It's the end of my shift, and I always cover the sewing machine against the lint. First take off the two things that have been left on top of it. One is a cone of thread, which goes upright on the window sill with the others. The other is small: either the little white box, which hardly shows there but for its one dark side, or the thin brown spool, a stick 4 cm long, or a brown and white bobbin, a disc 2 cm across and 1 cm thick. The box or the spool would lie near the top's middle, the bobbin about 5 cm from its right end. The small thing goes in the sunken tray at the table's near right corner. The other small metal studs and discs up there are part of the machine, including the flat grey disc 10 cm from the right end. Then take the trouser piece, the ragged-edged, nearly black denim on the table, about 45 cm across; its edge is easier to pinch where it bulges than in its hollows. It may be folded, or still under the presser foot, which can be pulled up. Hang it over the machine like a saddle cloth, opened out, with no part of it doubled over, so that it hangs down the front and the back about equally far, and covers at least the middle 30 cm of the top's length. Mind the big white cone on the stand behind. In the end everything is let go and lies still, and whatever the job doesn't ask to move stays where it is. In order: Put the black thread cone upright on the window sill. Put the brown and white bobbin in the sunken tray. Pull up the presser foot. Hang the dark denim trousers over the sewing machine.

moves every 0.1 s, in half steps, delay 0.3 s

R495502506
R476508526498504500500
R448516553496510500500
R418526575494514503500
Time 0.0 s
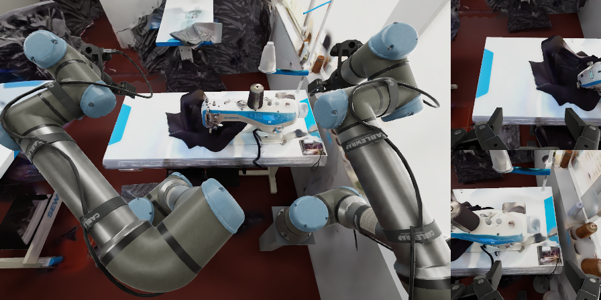C559 R585626389501588547600499499088 L402626390501588548600498502087

R393532586496516502500
R371540589498518500500
R353542587500520498500
R344546576502520500500
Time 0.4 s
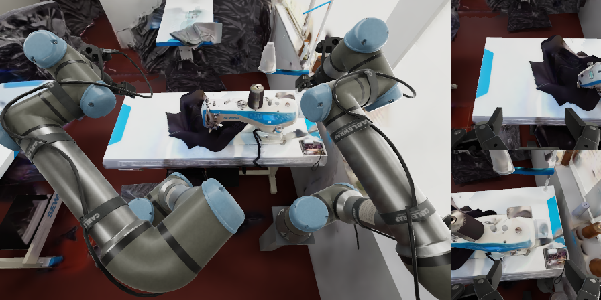C559 R575629398504589545600500492088 L402626390501588548600498502087

R345546562504516500500
R359542544504514500500
R386532530504510500500
R425520517504508502500
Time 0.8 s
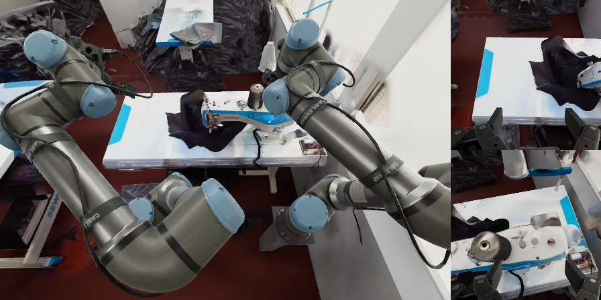C559 R552637412509590544598499482088 L402626390501588548600498502087

R466508507
R490502503
hold
hold
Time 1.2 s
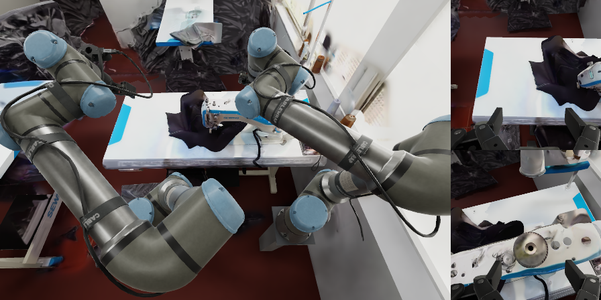C559 R530643418512588545597500474088 L402626390501588548600498502087

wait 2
R501510506
R503522510
R505530516
R507530515
R505518510
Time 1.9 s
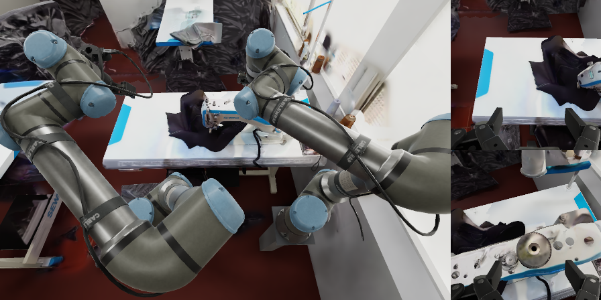C559 R529644419512588546597501474088 L402626390501588548600498502087

R505520510
R503522512498498498500
R505530516
R505530514
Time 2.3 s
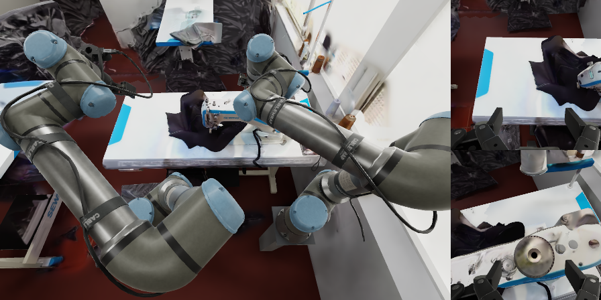C559 R530649421512588546597500474088 L402626390501588548600498502087

R505522510
R505516508
R503512506
R503510506
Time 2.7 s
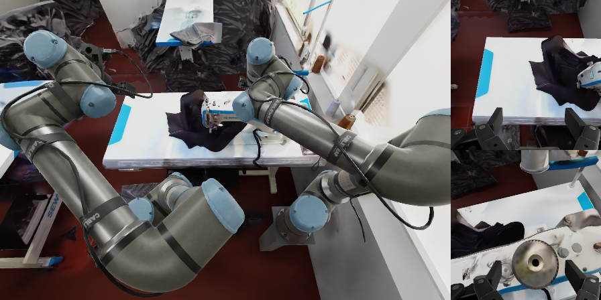C559 R531653424512588545597499475088 L402626390501588548600498502087

R502508504
R502502502500500500460
R500502500500500500460
R500500500500500500460
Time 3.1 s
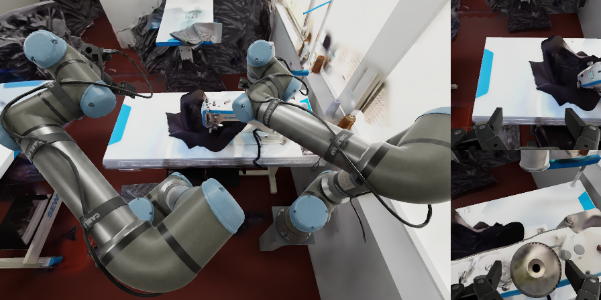C559 R532656425512588545597499475088 L402626390501588548600498502087

R500500500500500500460
R500500500500500500460
R500500500500500500460
R500500500500500500460
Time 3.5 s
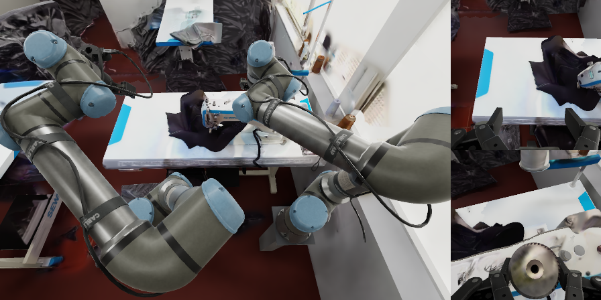C559 R532656425512588545597500475063 L402626390501588548600498502087

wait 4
R502486500
R502472500
R514442499500504500490
R526422500500508502490
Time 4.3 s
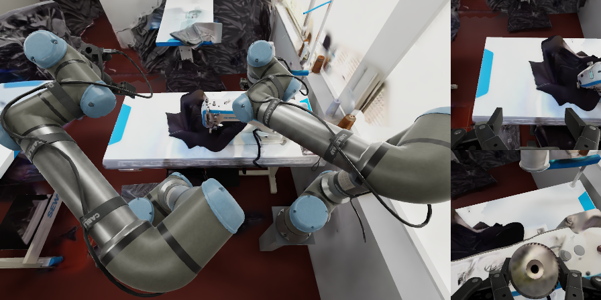C559 R532656425512588545597499475063 L402626390501588548600498502087

R556414497502518502490
R574422496502524502490
R592430492502530500490
R594434494500530500490
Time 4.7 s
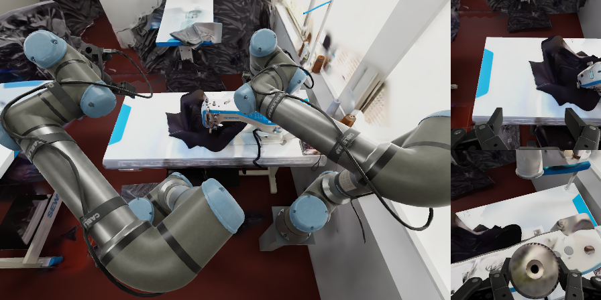C559 R535646425514589544596499472063 L402626390501588548600498502087

R598436492502532500490
R598436492502532500490
R598436492502532500490
R598436492500530500490
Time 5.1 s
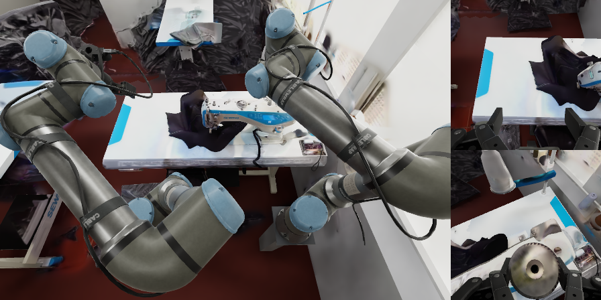C559 R549635423521589542590499457063 L402626390501588548600498502087

R596438492500530502490
R592442492502528500490
R570456496502522500490
R548468496502516500490
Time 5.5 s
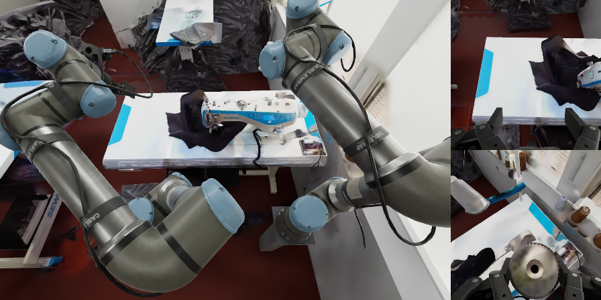C559 R566624422529588537580499440063 L402626390501588548600498502087

R522484498500508502490
R508492499
hold
hold
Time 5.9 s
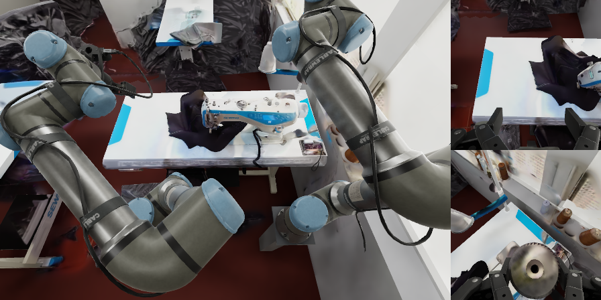C559 R580616420534588533570499429063 L402626390501588548600498502087

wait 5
R504506504
R515524515500504500490
R534552527500508500490
R556582539500512500490
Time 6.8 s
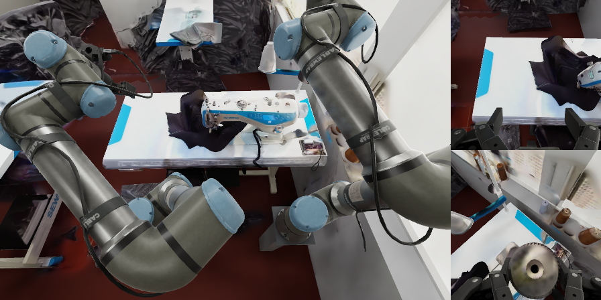C559 R581615420534588532570500428063 L402626390501588548600498502087

R576608544498514500490
R596630544498518500490
R615646534498520500490
R634660521500522500490
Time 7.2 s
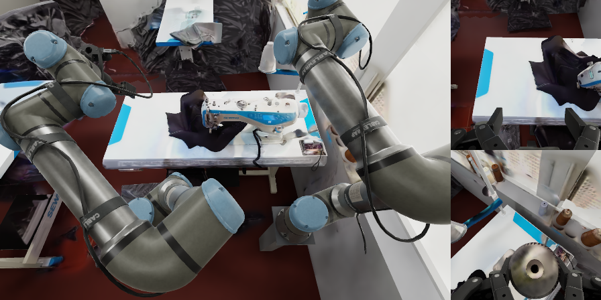C559 R588625426535588531566500425063 L402626390501588548600498502087

R647668501500522500490
R655672479500524500490
R655668457498524500490
R649662437498522500490
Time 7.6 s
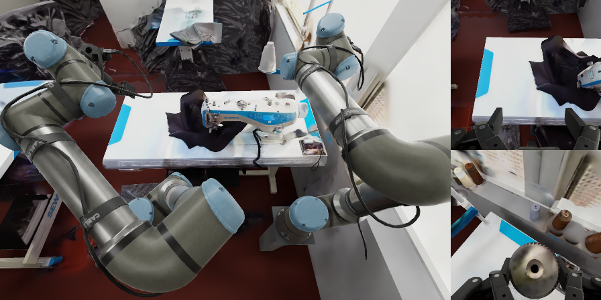C559 R610651432539588526555500417063 L402626390501588548600498502087

R638650422498520500490
R621634413500518500490
R601612413500518500490
R579590419500514500490
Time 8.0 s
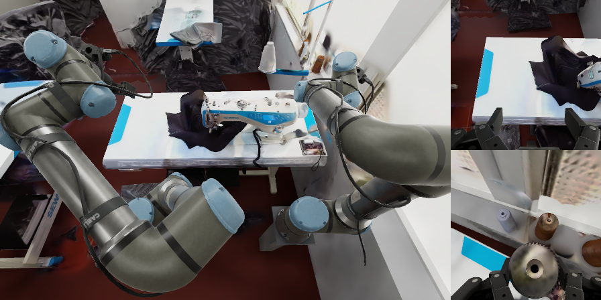C559 R637681424542588520543500410063 L402626390501588548600498502087

R556568433498512500490
R534542457498506500490
R512520481
R503506494
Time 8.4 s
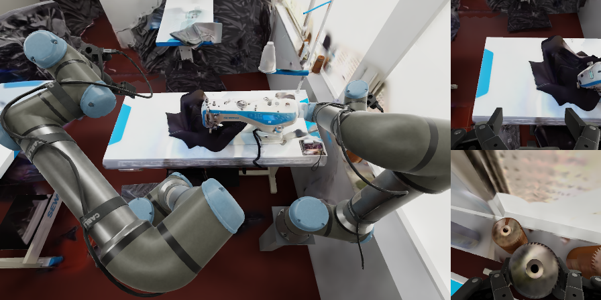C559 R655700409544588516533500406063 L402626390501588548600498502087

R498504496
hold
R500502498
R500502498
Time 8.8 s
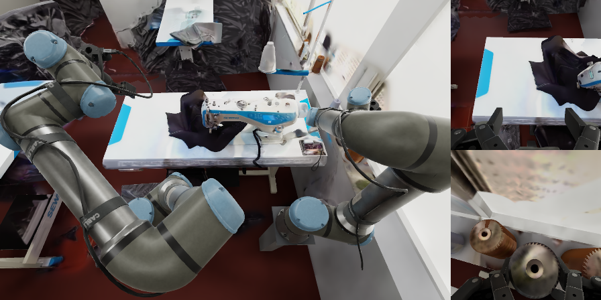C559 R658704406545588514531500405063 L402626390501588548600498502087

hold
R504510498500516500490
R508520497500532500490
R512524499500544500490
R512524499500544500490
R510518499500528500490
R508516501500512500490
R504508502
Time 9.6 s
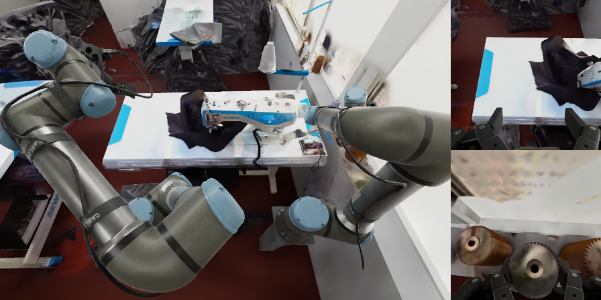C559 R660708405546588505512500401063 L402626390501588548600498502087

R504506500
R502502500500500500514
R502502500500500500510
R500502500500500500510
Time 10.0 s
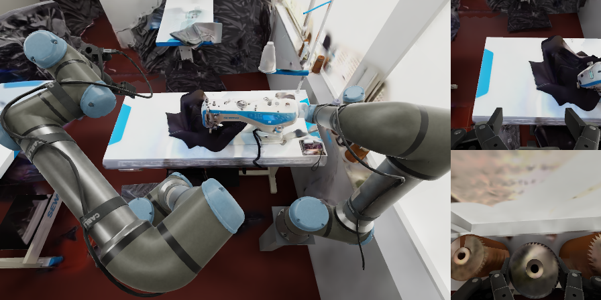C559 R661710405547588501503500400063 L402626390501588548600498502087

R500502500500500500507
hold
hold
hold
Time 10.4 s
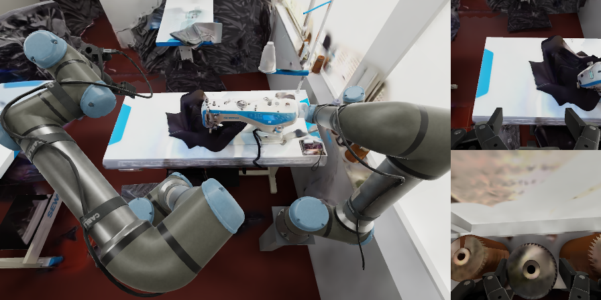C559 R661710405547588501503500400074 L402626390501588548600498502087

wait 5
R494484501
R488470499
R470434503
R458408506502502502500
R443386511503510508500
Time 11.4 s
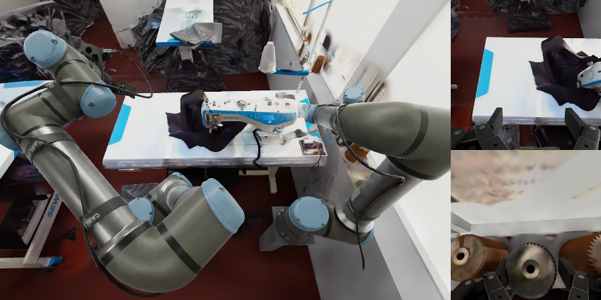C559 R661710405547588501503500400073 L402626390501588548600498502087

R435386516503516514500
R426390522504522520500
R420398527504524522500
R414404529504526524469
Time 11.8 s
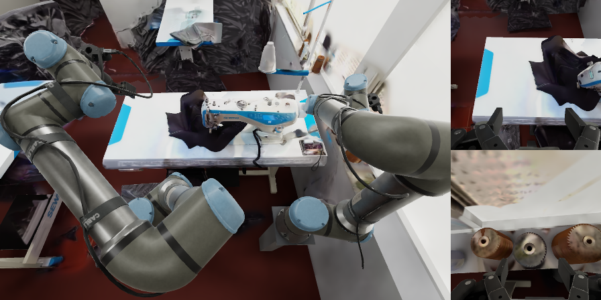C559 R653694405544590500500500400073 L402626390501588548600498502087

R410406532504526524469
R410410532506526522469
R412414532506524522484
R434434524503518516500
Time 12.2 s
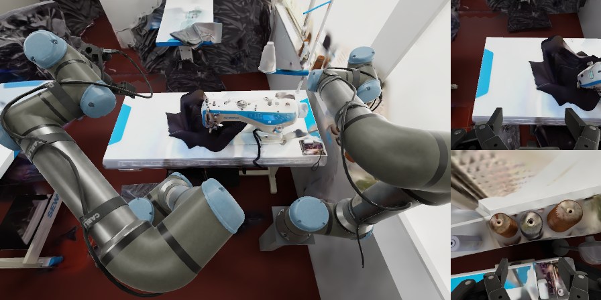C559 R638676410531595496485500401065 L402626390501588548600498502087

R455452518501512512500
R481478508500506504500
R490490505
hold
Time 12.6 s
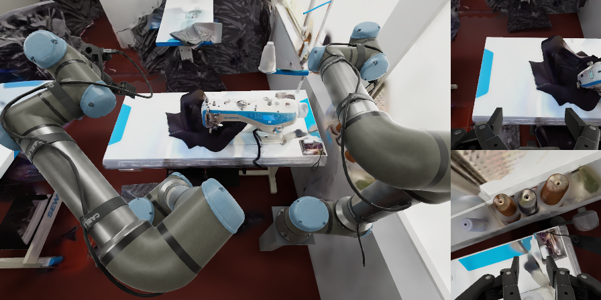C559 R624663414518598495471500404042 L402626390501588548600498502087

hold
hold
hold
R492498503502502500500
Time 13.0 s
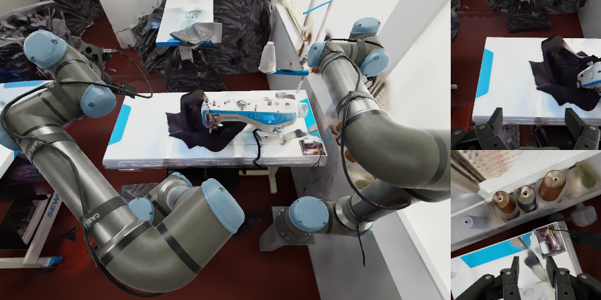C559 R622661415517598494469500405042 L402626390501588548600498502087

R471500509502506502500
R437504517505514506500
R406508524507520507500
R382510524509524509500
R367508522509526511500
R359508516507528513500
